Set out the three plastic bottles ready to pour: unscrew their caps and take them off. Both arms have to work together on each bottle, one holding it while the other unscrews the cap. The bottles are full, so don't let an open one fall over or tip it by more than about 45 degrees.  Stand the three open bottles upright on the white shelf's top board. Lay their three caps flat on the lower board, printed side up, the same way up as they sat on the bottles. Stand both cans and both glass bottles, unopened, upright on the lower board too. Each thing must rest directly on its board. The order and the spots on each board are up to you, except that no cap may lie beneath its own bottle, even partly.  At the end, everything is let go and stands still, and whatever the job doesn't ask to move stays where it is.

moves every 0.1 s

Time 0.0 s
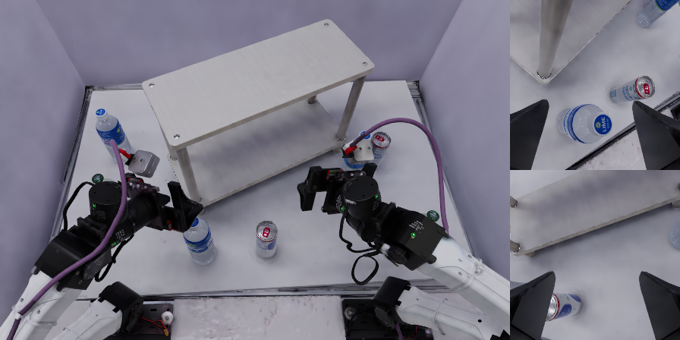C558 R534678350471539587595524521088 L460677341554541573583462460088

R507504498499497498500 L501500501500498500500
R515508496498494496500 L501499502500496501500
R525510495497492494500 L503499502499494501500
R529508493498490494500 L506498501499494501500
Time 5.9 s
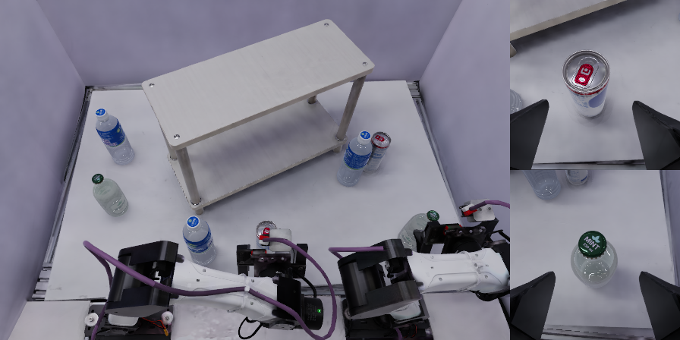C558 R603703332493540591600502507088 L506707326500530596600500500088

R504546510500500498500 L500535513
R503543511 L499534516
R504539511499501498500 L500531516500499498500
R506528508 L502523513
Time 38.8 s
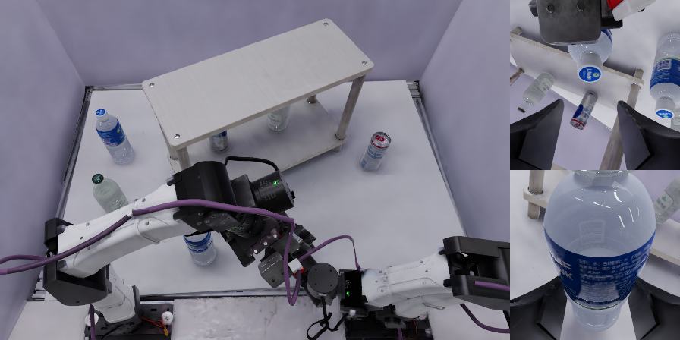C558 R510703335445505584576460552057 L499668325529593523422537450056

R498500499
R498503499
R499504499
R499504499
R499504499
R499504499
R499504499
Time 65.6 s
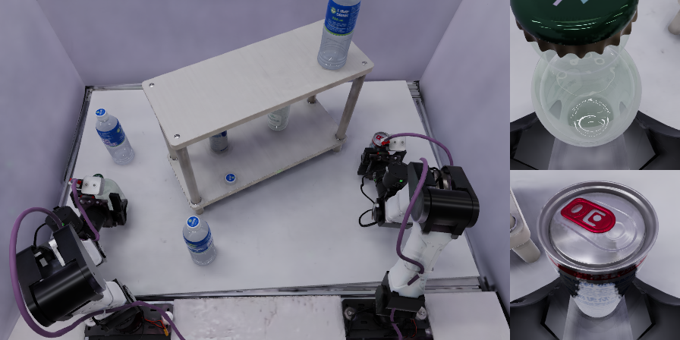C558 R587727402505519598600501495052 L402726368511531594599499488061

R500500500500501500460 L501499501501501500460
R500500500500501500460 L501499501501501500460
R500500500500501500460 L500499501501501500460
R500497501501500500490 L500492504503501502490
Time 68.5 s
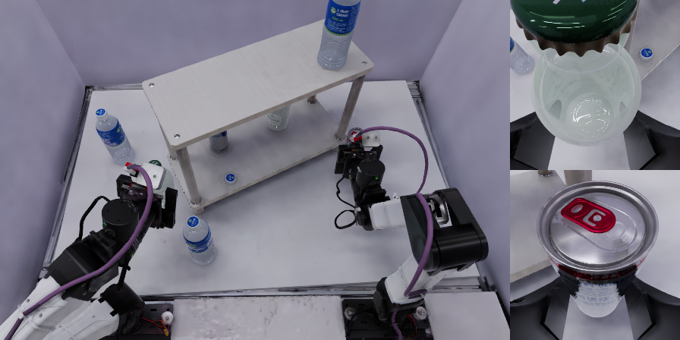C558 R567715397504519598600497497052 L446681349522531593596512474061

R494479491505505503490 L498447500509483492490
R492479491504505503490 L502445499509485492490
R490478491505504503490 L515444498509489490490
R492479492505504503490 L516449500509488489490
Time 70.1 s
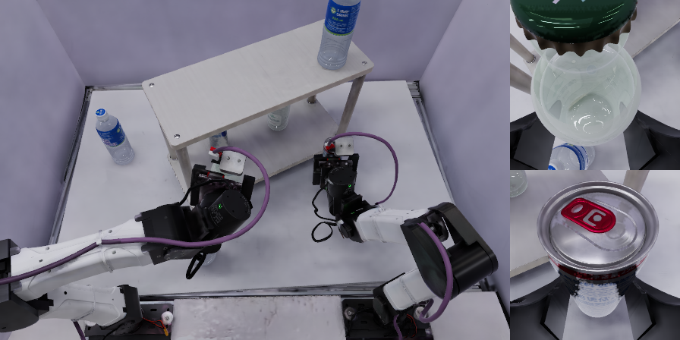C558 R551714387504524597600493497052 L483674349515536592597511480061

R488467500508504506490 L520496521510488485490
R491467502508504507490 L514495518509489488490
R493466502508505507490 L510505518509489490490
R493467502508505507490 L505511518508489491490
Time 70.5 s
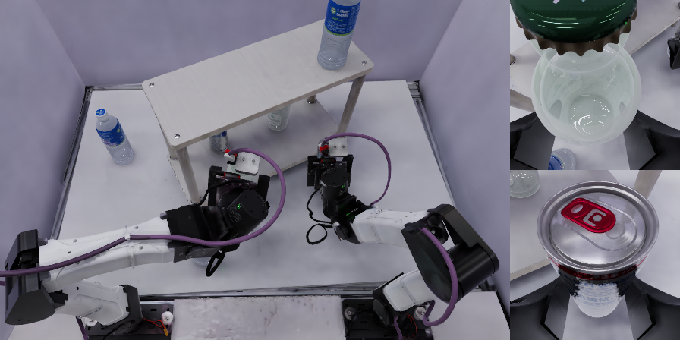C558 R547712385504524597600493498052 L491679351515535592598507481061

R490468501508505506490 L506517521508489491490
R493469502508504506490 L503509519508489491490
R494469502508504506490 L501511518508490492490
R496470502507505506490 L500508517508490491490
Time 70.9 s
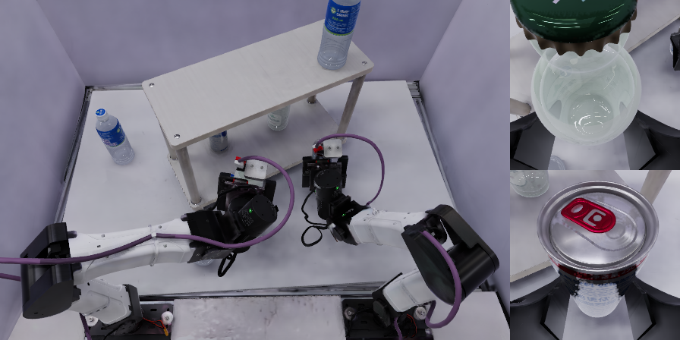C558 R543712384504524597600493498052 L494690355513536593598507484061

R494469502507505507490 L500511517507490491490
R493468503508504507490 L498511516507491493490
R495469503508505507490 L497507515507491493490
R497470503507505507490 L496500513507492492490
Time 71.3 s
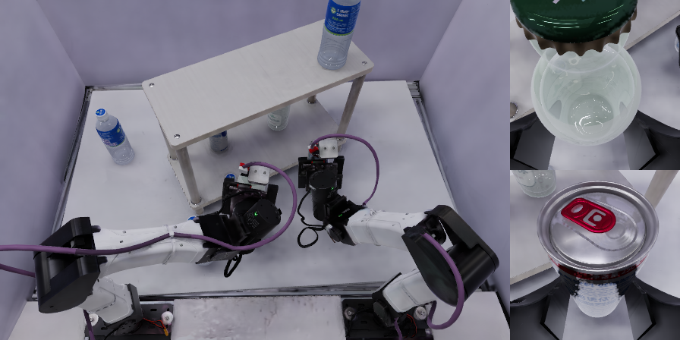C558 R541711383503524597600493498052 L495700357511537592599507486061

R497471503507505507490 L497495513508492492490
R498471504507504507490 L496494512508492492490
R499471503507504507490 L495494511507492493490
R499472503507504506490 L494494511507492494490
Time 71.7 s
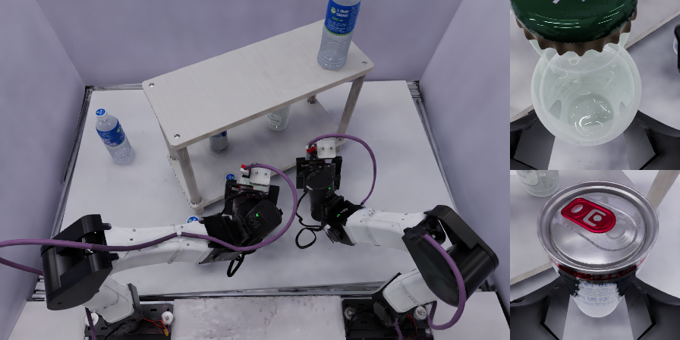C558 R539710382504525597600493498052 L497703358511536593599506486061

R499471504508504507490 L493493511507492494490
R498470504508504507490 L493493510507492494490
R499470505508505507490 L493492510507492494490
R500470505508505507490 L492490509507492495490
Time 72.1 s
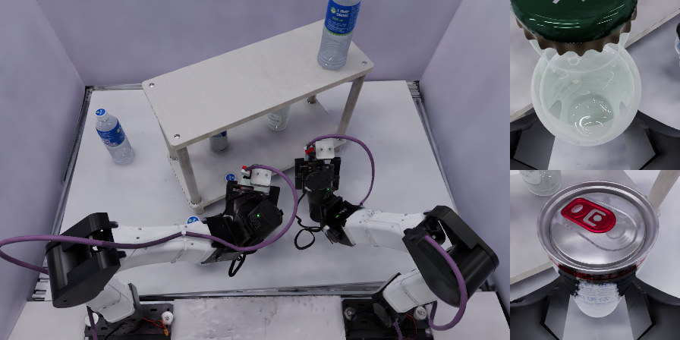C558 R538710382504525597600493498052 L497705359510537593599506487061

R501471505508504507490 L492487508507492494490
R502473505507504507490 L491486508507492494490
R502473505507504507490 L491485508507492494490
R502473505507504507490 L491485508507492495490
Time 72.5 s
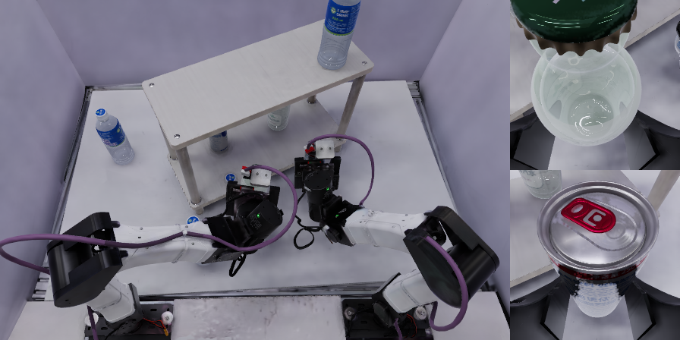C558 R538708382504523597600494497052 L497705359510536593599505487061

R502475505507504506490 L491485507507493495490
R501482504505503504490 L491486506506493496490
R501492503502502502490 L492487505505494498490
R501499501 L493488503504495499490
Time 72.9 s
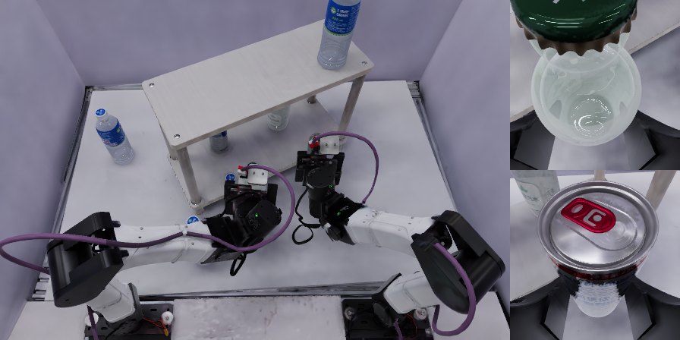C558 R539703383506519598600498494052 L496704361507533594600503491061

L495490502503497499490
L498492501
L500495500
hold
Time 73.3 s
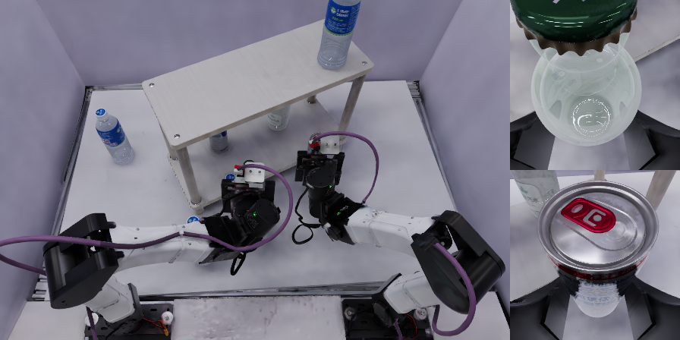C558 R539703383506519598600499494052 L495702361505530595600501494061

L501501499
L502502499
L501502499
L501502499
L501502499
L501502499
L501502499
L501502499
L501502499
R498500513500498500490 L504500513499502501490
R497499526500497500490 L507499527499504500490
R497499540 L509498540500504500490
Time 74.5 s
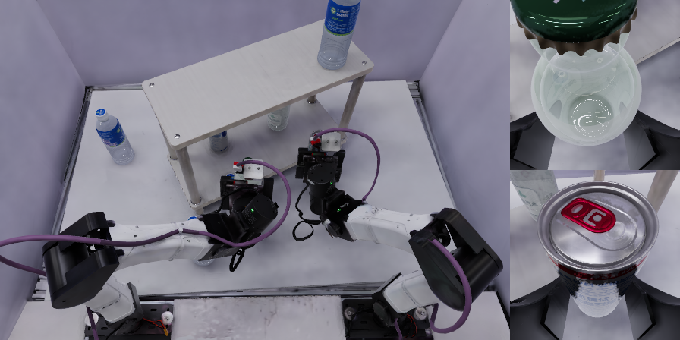C558 R539703387507519598600500493052 L493702365505531595600502494061

R496500547500497499490 L512496549501503499490
R494501537500496499490 L517494540501505499490
R494500536500496499490 L519493540501505498490
R495500538500496499490 L519491541502506497490
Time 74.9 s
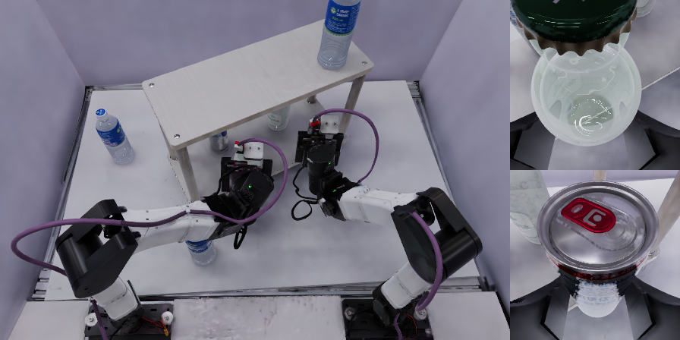C558 R540703397507519598600500493052 L493703376503533594600505495061

R495499538500496499490 L518492541502505497490
R498501541500497498490 L515493545502504497490
R497502541499497498490 L515493546502504497490
R497503538499497498490 L517491543502505496490
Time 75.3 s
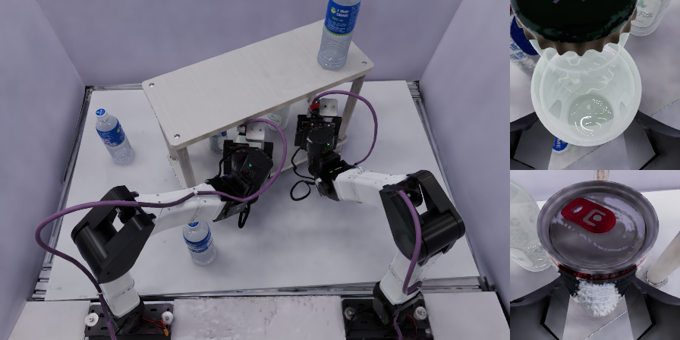C558 R540702412507518598600501493052 L494703389502534594600505496061

R498503539499497498490 L516491545503504496490
R499506539498497497490 L516490546503504496490
R499508534498498497490 L516490541503504496490
R499509532497498497490 L515491540504504496490
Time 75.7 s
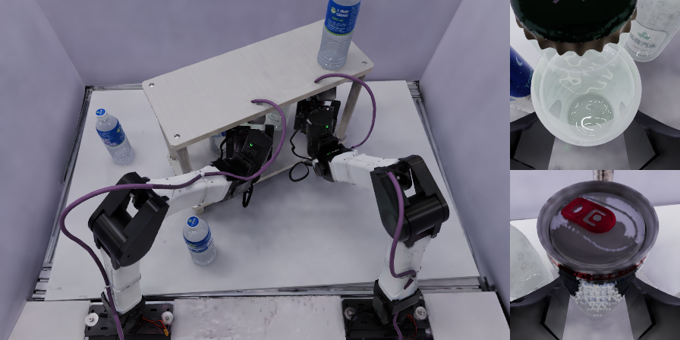C558 R541701424507517598600502493052 L495703402502534594600504496061

R499511526497498497490 L513493534503504496490
R499510525497498497490 L514493532503504496490
R499509518497498497490 L514493524503504496490
R499514510497498497490 L513498516503504497490
